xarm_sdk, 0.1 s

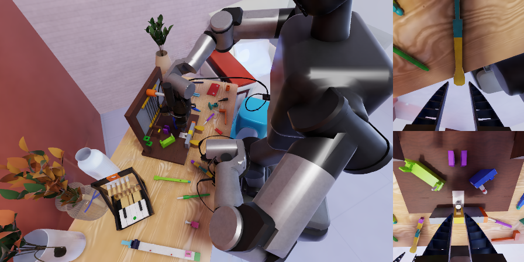R 393 -11 95, 0 0 -100, -2 -100 0, 24. L 157 209 43, -11 6 -99, -43 -90 -1, 43. Camera 220 458 796, 13 -55 -83, -97 -22 -1
right.set_servo_cartesian([392.8, -10.8, 95.3, -179.9, 0.3, -1.2])
right.set_gripper_position(196)
left.set_servo_cartesian([157.1, 208.7, 42.8, -179.4, 7.1, -25.7])
left.set_gripper_position(357)

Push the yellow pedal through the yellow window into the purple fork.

right.set_servo_cartesian([393.0, -10.8, 95.4, -179.9, 0.2, -1.2])
right.set_gripper_position(191)
left.set_servo_cartesian([154.2, 208.9, 31.7, -179.6, 7.3, -25.8])
left.set_gripper_position(369)
